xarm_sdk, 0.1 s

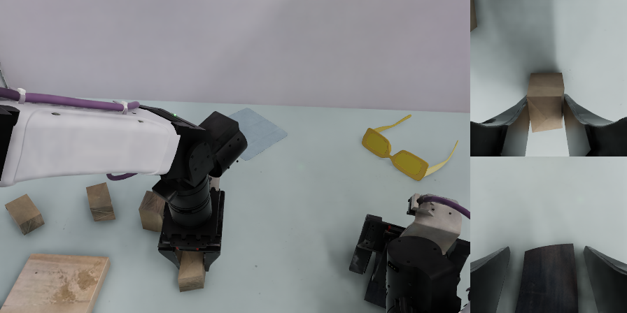R 361 -239 26, 93 -27 -26, -28 -96 -2, 87. L 325 82 28, 22 0 -98, 0 -100 0, 35. Camera -34 7 565, 75 3 -67, 5 -100 1
right.set_servo_cartesian([361.0, -239.0, 25.8, -175.0, -74.9, -21.3])
right.set_gripper_position(850)
left.set_servo_cartesian([324.9, 81.6, 28.1, 179.8, -12.5, 0.0])
left.set_gripper_position(345)

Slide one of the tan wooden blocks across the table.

right.set_servo_cartesian([356.1, -242.0, 16.3, -178.3, -74.2, -17.9])
left.set_servo_cartesian([310.7, 86.7, 36.1, 180.4, -13.2, 0.0])
left.set_gripper_position(0)
